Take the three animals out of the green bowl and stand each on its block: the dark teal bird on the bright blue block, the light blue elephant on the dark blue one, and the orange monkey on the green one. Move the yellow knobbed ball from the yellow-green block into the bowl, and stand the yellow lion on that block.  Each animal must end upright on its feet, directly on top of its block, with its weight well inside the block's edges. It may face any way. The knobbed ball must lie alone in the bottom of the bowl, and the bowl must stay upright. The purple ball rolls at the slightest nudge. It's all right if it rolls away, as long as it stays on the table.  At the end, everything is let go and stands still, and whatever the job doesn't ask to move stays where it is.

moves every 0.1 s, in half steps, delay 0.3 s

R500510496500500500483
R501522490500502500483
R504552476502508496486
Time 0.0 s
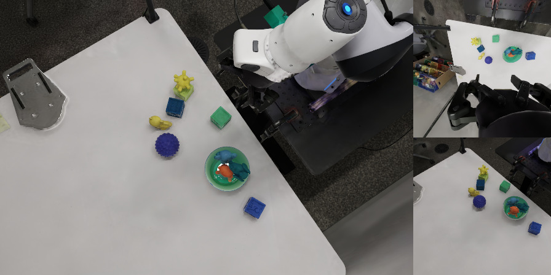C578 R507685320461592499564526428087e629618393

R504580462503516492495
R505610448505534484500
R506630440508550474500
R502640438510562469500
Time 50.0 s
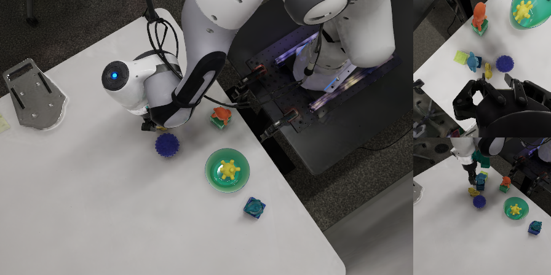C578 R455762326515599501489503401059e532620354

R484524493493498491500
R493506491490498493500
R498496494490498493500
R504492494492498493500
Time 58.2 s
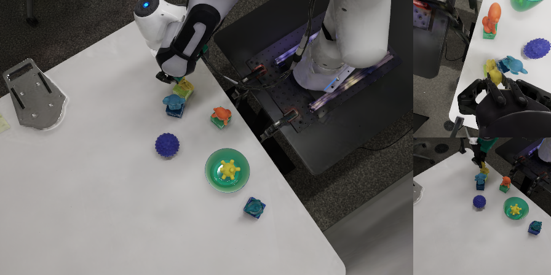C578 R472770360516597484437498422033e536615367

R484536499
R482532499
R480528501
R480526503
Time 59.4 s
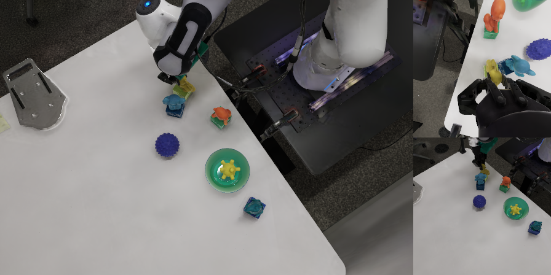C578 R472775361517597481439495421033e531619369

R500496500500500500517
R502482500500500500508
R502470502
R502438504
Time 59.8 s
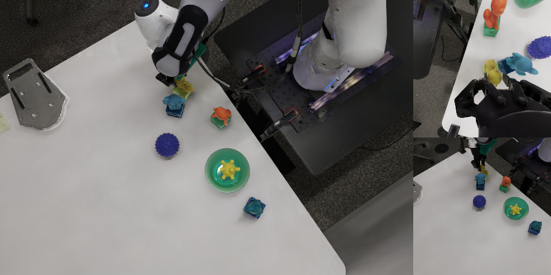C578 R471777361517597481439495421053e530620369

R502406506
R508370507500500498530
R512344507502500498530
R522344507504502496528
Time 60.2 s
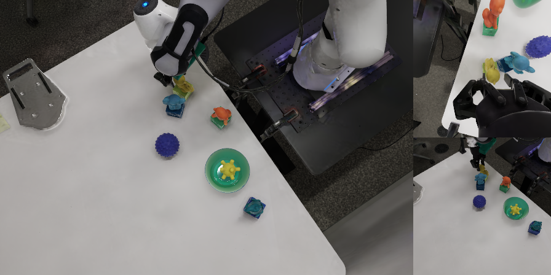C578 R469775361516597480439494421057e531619369

R530356504504502496519
R536392502506504496510
R538426503506504494500
R538460504506504494500
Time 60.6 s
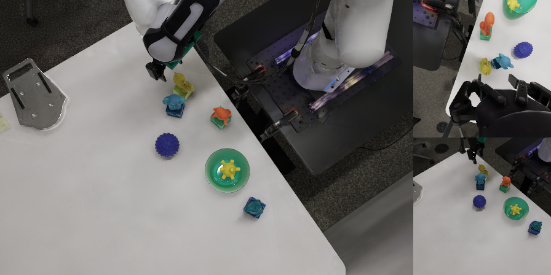C578 R466756361515596478440491420082e542611369

R534480506506502494500
R532490508506502494500
R530492508506502494500
R526492508506502494500
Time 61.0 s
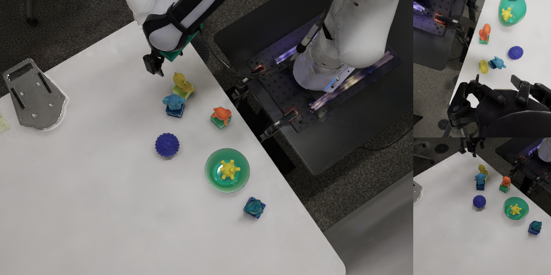C578 R467745360514596478440491420088e550607369

R526490508506502494500
R522490505506502494500
R514490501
R508492499
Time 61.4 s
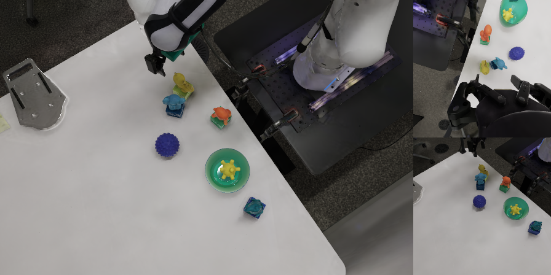C578 R469745361516596479440492420088e551606369

R502498498
hold
R498504502
R498504502
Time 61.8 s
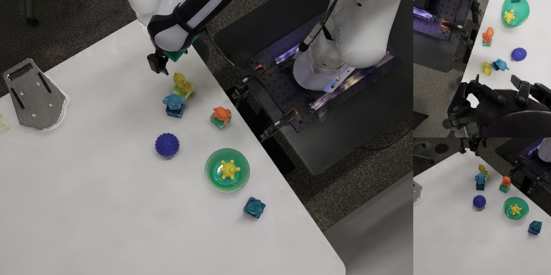C578 R471744361517597481439495421088e553606368

R498504502
R498504500
R498504500
R498504500
R498504500
R498504500
R498504500
R496502500
R496502500
R496500500
R496500500
R496500500
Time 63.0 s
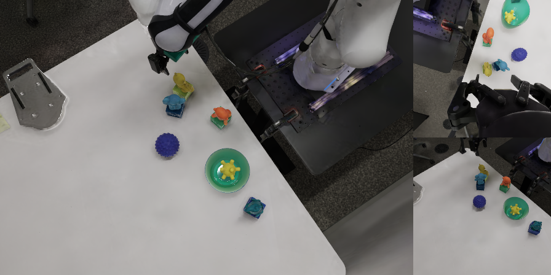C578 R472744361518597481439495421088e553605368

R494500500
R494500500
R496500500
hold
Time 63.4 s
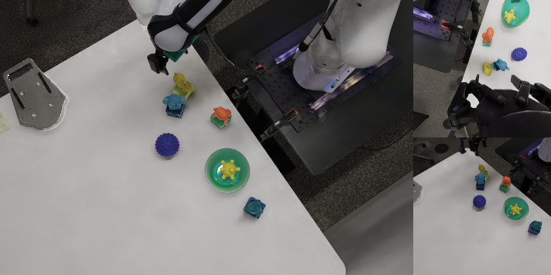C578 R471744361517597481439495421088e553606368

done
